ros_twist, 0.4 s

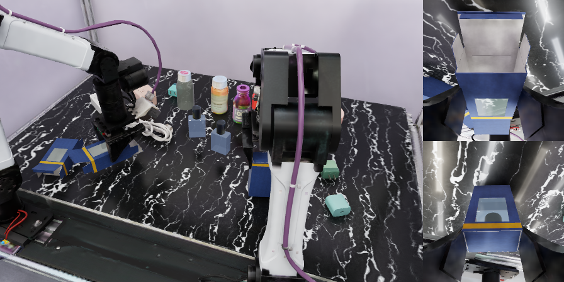R 305 -195 100, 14 7 -99, 37 -93 -2, 62. L 239 193 59, 5 -3 -100, -50 -86 0, 62. Camera -305 -324 651, 72 31 -63, 40 -92 0

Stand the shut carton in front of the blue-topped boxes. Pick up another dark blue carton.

right_twist: {linear: {x: 0.092, y: -0.047, z: -0.003}, angular: {x: 0.00, y: 0.01, z: -0.46}}
right_gripper: {position: 0.056}
left_twist: {linear: {x: -0.003, y: -0.021, z: -0.008}, angular: {x: -0.01, y: 0.00, z: -0.51}}
left_gripper: {position: 0.056}
